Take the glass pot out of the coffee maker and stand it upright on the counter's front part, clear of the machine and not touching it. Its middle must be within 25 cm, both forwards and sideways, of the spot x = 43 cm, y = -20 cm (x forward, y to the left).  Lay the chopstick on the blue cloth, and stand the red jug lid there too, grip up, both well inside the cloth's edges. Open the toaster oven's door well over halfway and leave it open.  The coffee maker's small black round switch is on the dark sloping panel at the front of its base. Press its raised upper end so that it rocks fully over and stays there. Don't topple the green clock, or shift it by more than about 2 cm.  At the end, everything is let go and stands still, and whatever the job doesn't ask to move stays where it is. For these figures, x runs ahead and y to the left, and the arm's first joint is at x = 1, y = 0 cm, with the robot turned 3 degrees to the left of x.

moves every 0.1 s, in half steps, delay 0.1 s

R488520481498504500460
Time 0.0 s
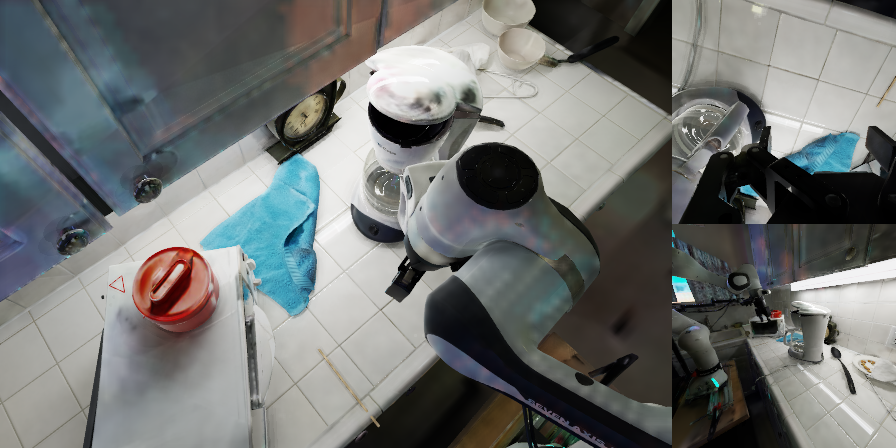C563 R533674319492598516444509418088e616596218

R475542464496508499460
R465556452494512499460
R457566442492514498460
R453570439492516500460
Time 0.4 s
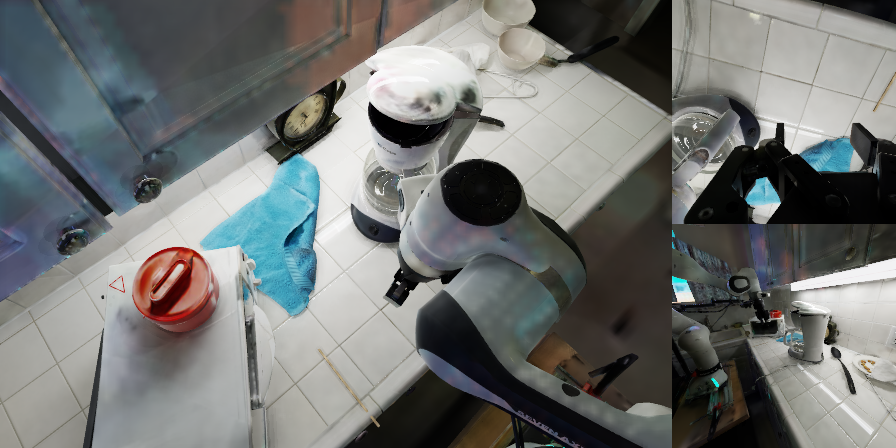C563 R530679315495599514442508419060e615596218

R455566442492516500469
R455566442494516501478
R453566441494516501488
R454564444493516503500
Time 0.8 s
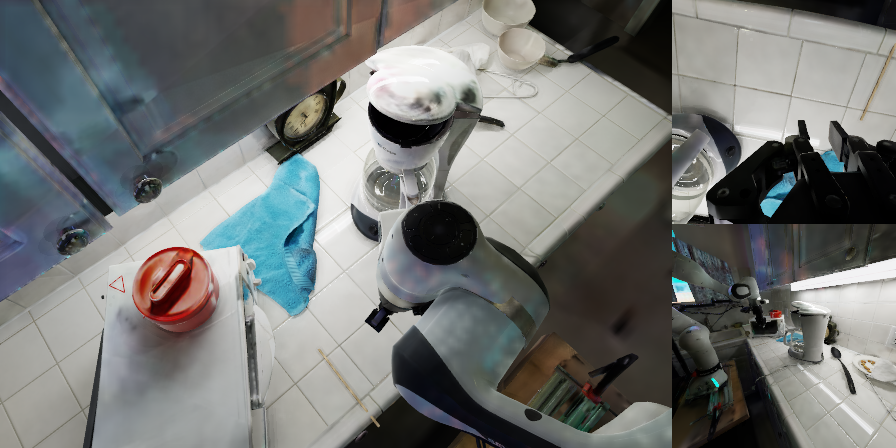C563 R525689306497599511437506423025e612595220

R455566442491516502500
R455568440491516502500
R457566442492516500500
R455568442492516500500
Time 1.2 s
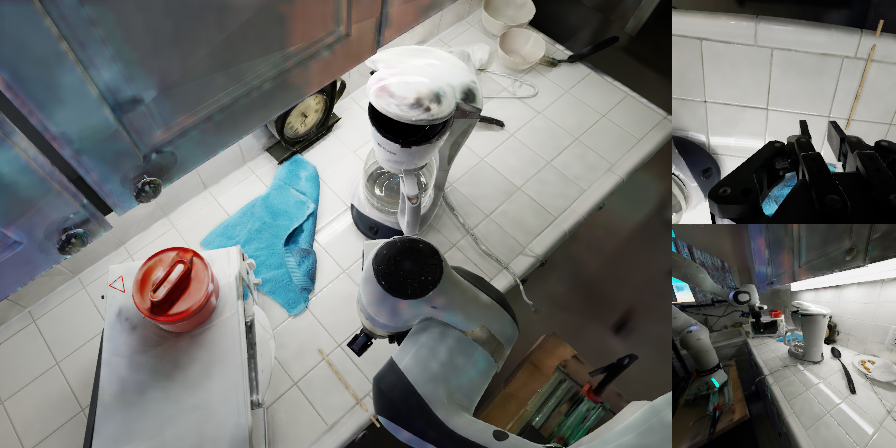C563 R519698298498600507432504427024e609593222

R453566441492516500500
R456564444492516500500
R466546458494514501500
R471540463496512501500
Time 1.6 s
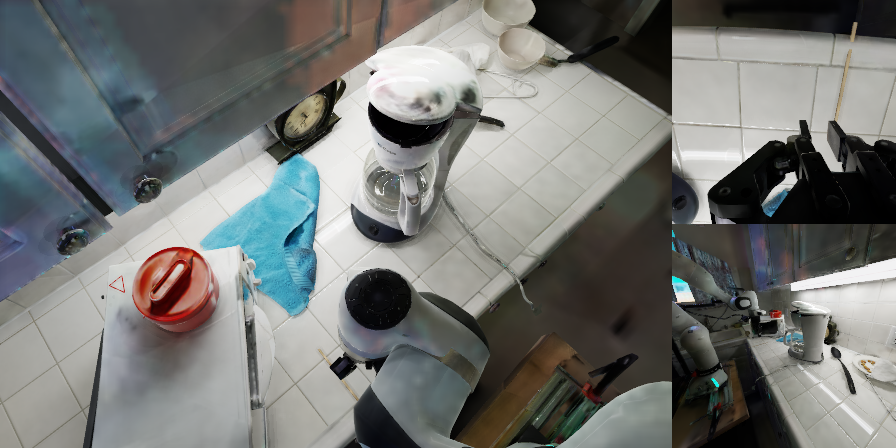C563 R514708290499600504427502431024e604592226

R474534468496510501500
R476530469496510501500
R477528471496508501500
R479524473496508501500
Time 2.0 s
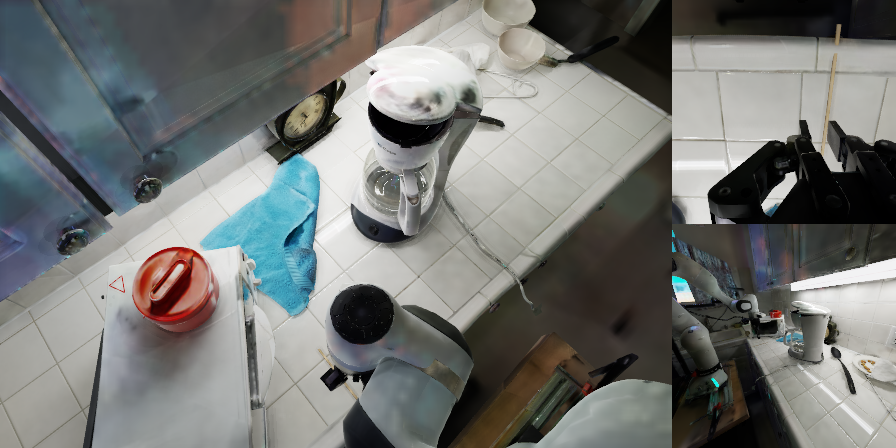C563 R511713286500600502425502434024e600591228

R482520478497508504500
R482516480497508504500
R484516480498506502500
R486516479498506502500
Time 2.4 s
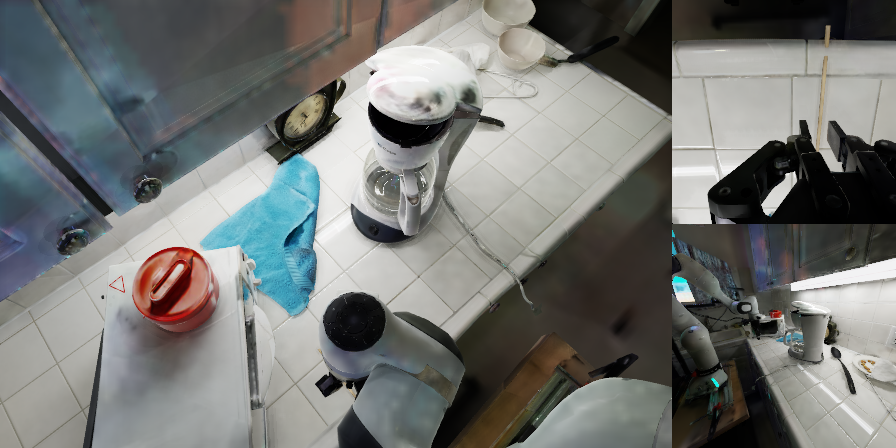C563 R509716284500600501423501436024e598591230

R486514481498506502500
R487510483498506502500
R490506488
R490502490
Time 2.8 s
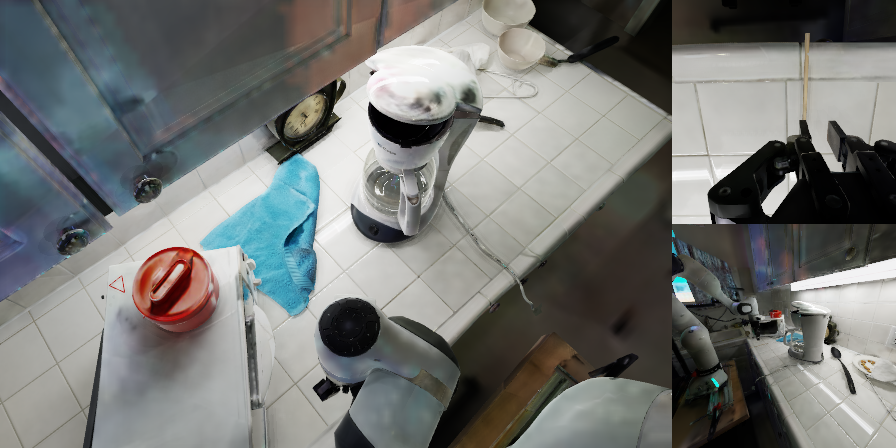C563 R508717283501600500423501437024e596591231

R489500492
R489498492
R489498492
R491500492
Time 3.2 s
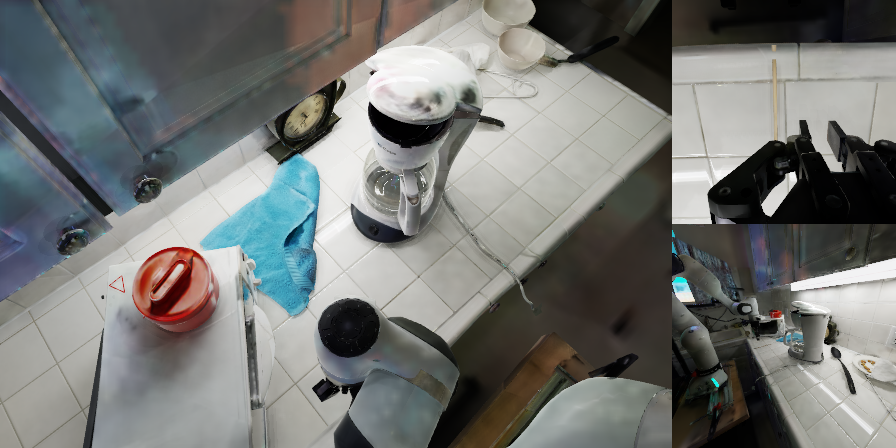C563 R508718282501600500422500437024e596591231

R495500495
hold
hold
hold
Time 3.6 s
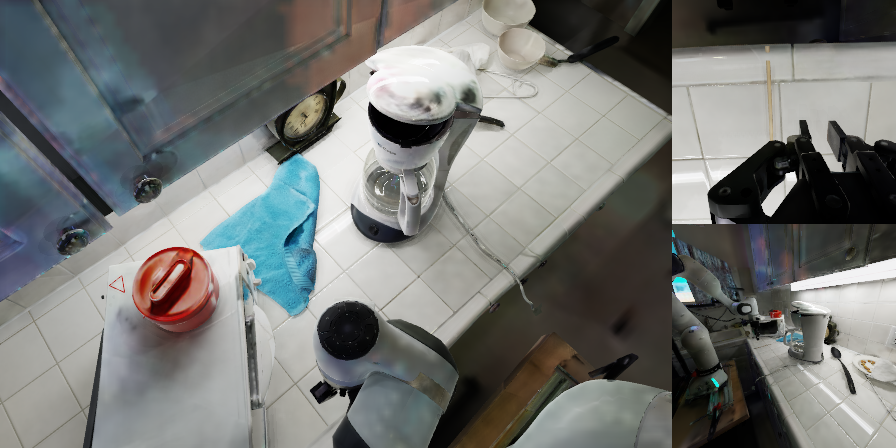C563 R507718281500600499421500438024e596591231

hold
R516510522
R530522541
R544532556
R552538564
R548532557
R538534543502494498500
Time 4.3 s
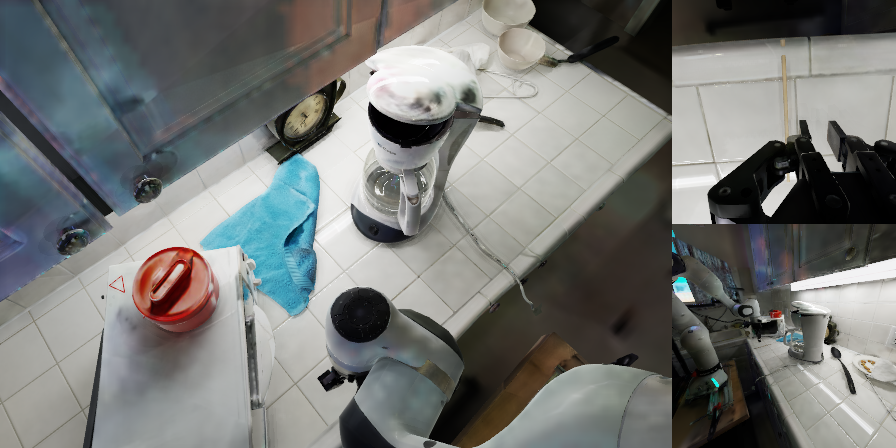C563 R511721287499600498420498441024e594591233

R527534530504494499500
R522536523504492499500
R521532519502492498500
R519524518503492496500
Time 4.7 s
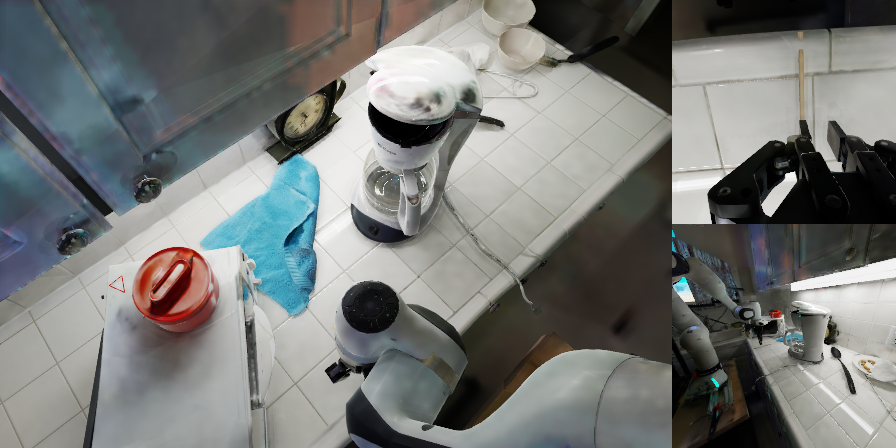C563 R513726289498600499419498441024e592590236

R519520518503492496500
R517516518502492498500
R517516518502494498500
R517516516502494498500
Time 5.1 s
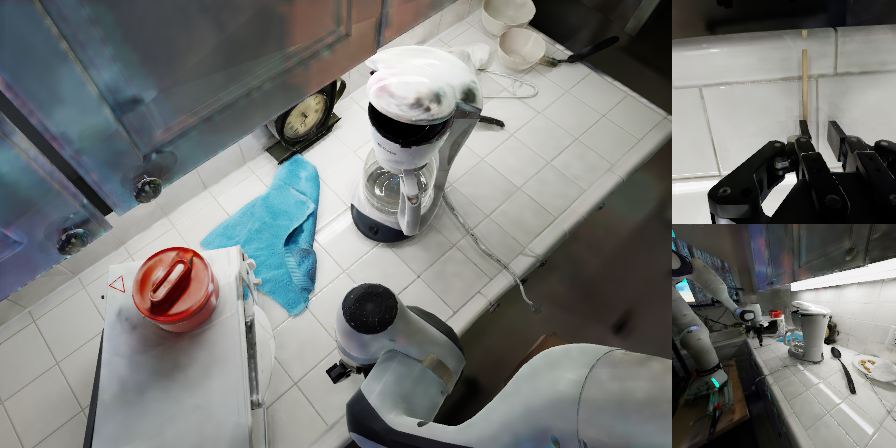C563 R513729290499600498419498441024e590590238

R517516516502494498500
R517516516502492498500
R517512516502492498500
R517510516503492496500
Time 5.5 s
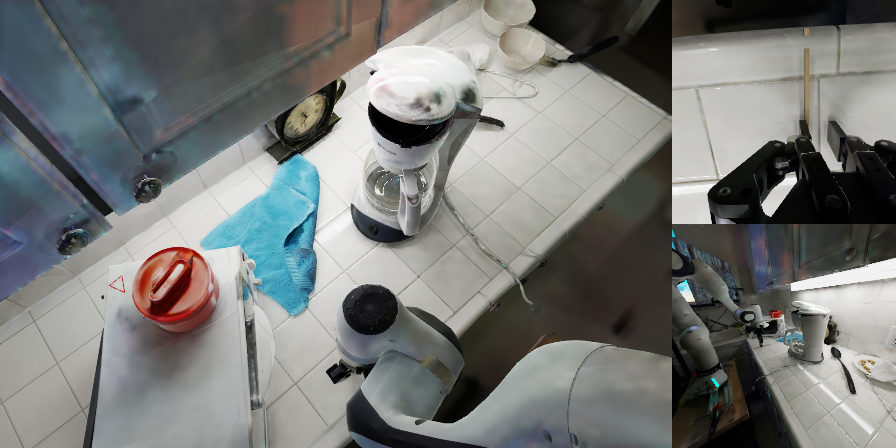C563 R513730290498600498419498441024e589591239

R517508516503494496500
R517506516503494496500
R517506516503494496500
R517506516503494496500
R516506513502494498500
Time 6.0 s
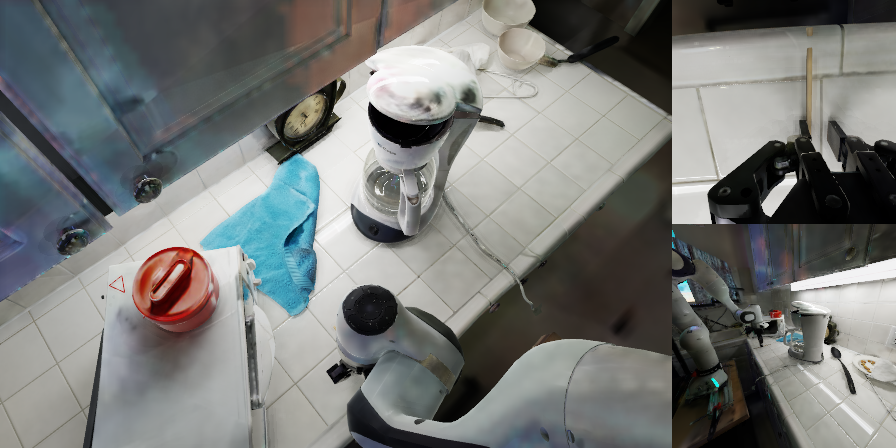C563 R513731290499600499420498440024e589591239

R513504509
R509504504
R508504500
R507504497
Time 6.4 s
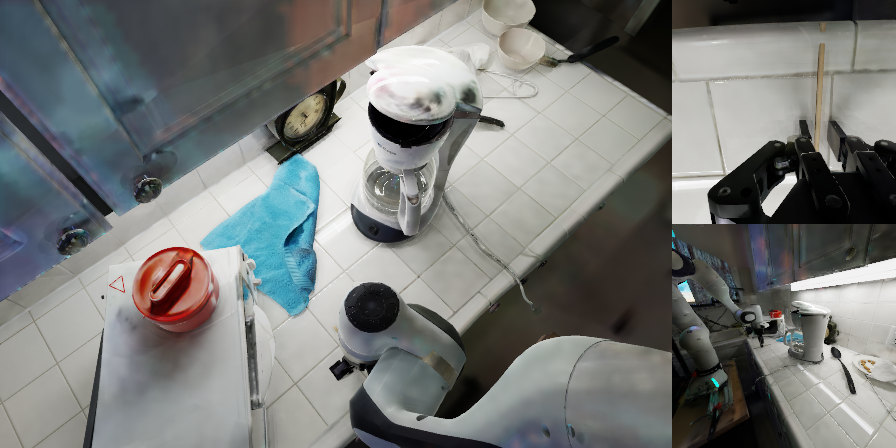C563 R514731292499600500421499438024e589591239

R505504497
R505504497
R505504497
R505504497
R505504497
R505504497
R505504497
R505504497
R505508497
R505510497
R505510497
R505510497
R505510497
R505510497
R505510497
R505510497
R505510497
R505510497
R505510497
R505510497
R505510497
R505510497
R505510497
R505510497500500500476
R505510497500500500476
